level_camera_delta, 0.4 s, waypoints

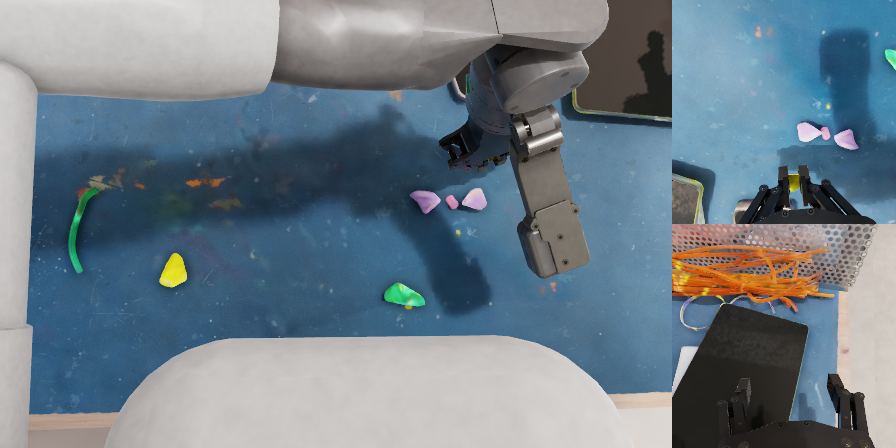R 342 746 342, -21 57 80, 97 1 24, 72. L 102 812 185, 3 100 -9, -94 0 -33, 10. Camera 858, -4 99 15, 100 4 0

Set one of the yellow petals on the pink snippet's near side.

L473503444500531500494
